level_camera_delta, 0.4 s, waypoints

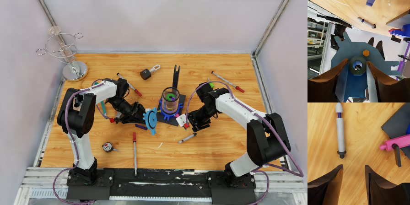R 176 895 392, -43 89 -14, -46 -8 89, 35. L -52 862 408, 66 64 -38, 29 25 92, 26. Camera 962, -2 86 50, 100 2 0

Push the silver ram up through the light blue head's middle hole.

R504510478490500498499 L499490487489498498474
